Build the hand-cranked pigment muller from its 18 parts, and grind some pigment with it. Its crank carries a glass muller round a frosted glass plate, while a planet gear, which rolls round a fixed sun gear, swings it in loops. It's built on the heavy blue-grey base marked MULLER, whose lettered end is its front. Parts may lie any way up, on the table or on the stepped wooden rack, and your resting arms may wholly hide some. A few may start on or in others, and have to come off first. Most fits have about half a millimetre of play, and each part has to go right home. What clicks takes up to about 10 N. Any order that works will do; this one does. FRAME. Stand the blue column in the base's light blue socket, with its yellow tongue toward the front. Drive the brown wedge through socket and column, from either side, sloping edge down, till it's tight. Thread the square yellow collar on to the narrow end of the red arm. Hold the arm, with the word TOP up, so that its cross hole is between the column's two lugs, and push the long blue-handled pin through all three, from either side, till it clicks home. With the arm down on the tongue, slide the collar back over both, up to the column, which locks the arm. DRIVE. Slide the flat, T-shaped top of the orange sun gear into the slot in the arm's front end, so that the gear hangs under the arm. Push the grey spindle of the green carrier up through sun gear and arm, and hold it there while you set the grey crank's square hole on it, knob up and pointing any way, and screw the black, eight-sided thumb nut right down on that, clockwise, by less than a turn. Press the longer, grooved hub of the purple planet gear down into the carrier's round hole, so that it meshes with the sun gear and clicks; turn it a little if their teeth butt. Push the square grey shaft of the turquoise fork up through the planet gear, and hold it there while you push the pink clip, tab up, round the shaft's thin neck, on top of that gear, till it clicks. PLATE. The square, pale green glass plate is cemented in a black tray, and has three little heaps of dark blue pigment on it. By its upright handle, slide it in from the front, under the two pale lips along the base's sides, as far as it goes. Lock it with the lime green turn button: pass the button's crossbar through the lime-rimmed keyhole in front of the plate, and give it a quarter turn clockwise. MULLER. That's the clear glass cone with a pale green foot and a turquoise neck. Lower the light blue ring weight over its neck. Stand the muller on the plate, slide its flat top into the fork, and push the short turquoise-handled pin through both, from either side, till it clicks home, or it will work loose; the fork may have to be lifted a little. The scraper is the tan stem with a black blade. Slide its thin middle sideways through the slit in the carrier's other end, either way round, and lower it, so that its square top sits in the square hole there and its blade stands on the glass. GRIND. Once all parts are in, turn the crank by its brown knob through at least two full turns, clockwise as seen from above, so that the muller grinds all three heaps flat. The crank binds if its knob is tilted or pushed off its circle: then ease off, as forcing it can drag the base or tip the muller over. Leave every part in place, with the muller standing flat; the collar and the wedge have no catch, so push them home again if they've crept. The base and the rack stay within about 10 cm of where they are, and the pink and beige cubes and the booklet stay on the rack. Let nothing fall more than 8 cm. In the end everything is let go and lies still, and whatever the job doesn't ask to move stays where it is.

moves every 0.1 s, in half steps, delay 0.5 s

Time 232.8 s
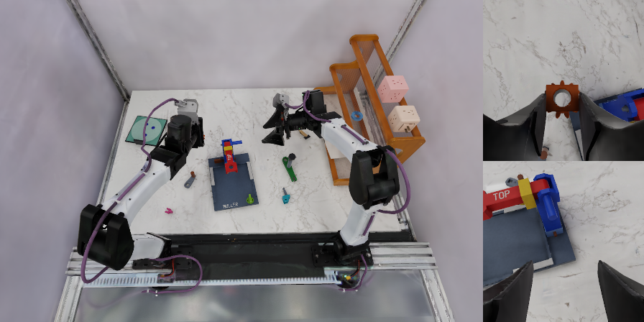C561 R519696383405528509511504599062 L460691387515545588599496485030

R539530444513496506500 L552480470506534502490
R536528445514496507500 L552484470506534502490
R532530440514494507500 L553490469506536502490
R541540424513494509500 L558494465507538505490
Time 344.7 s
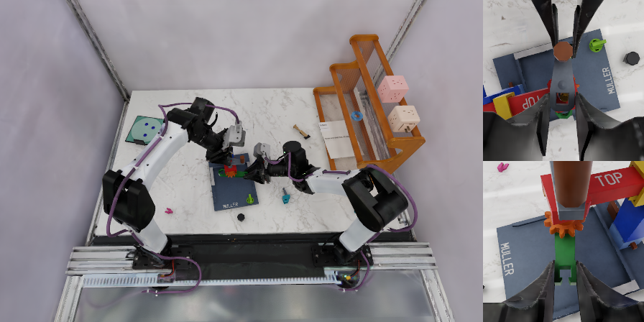C561 R500714354404524513513501599020 L491694358572569491489499401023

R499496502 L499492497
R499496502 L498492499
R499496502 L498494499
R499496502
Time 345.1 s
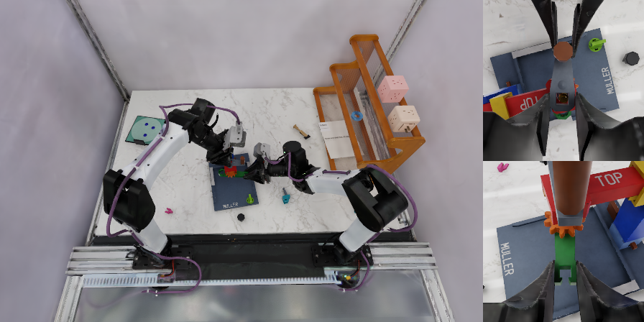C561 R500714354404524513513501599020 L491696358571570491490497401023

R499496502
R499496502
R499496502
R499496502 L500502500501502503490
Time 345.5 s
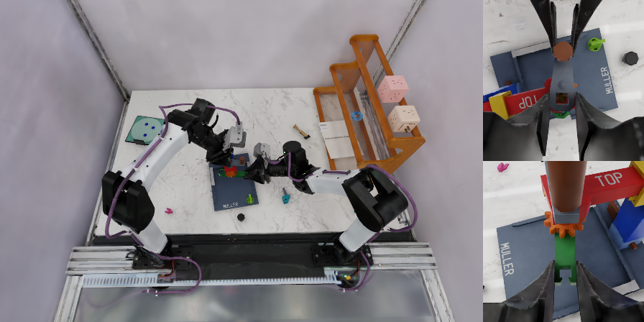C561 R500714354404524513513501599020 L491695357571570492490498401023

R499496502 L499504502501504503490
R497496501 L499506502
R499496502 L500508500
R499496502 L502510501
R499496502 L502514501
R499496502 L500518500
R499496502 L502522501
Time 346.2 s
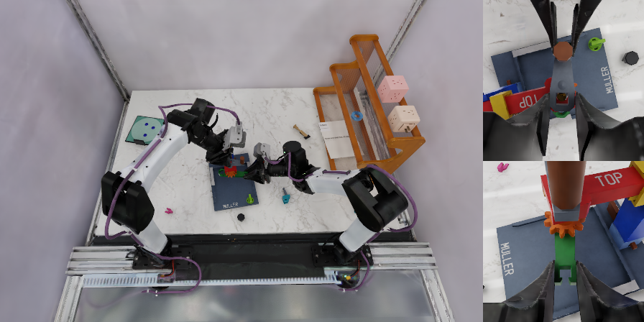C561 R500714354404524513513501599020 L491695357571570492490499401023

R499496502 L501522503
R499496502 L504520505
R499496502 L503516507
R499496502 L502512504
R499496502 L500500500500500500490
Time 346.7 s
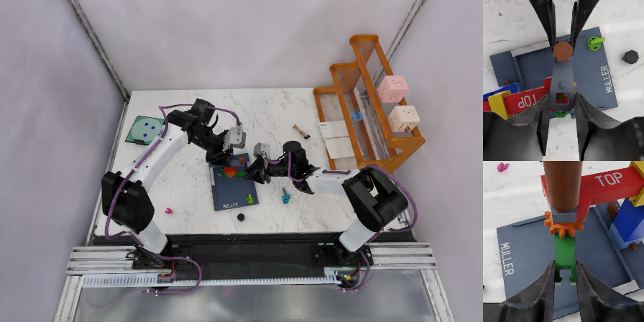C561 R500714354404524513513501599020 L490696357570571491490498401023

R499496502
R499496502
R499496502
R499496502 L500502500
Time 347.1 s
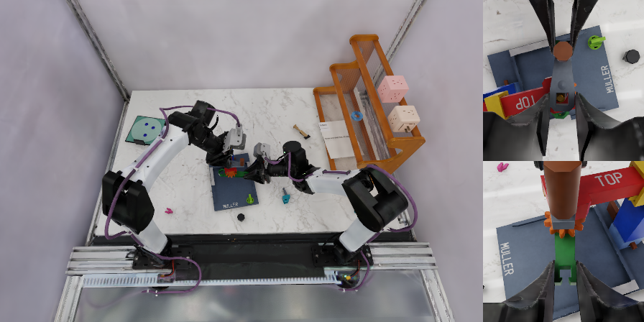C561 R500714355404524513513501599020 L491697357570571491490498401023

R499496502 L500506500
R499496502 L500508500
R499496502 L502510501
R499496502 L502512501
R499496502 L502516501
R499496502 L502516501
R499496502 L502514501
R499496502 L502514501
R499496502 L502514501
R499496502 L502514501
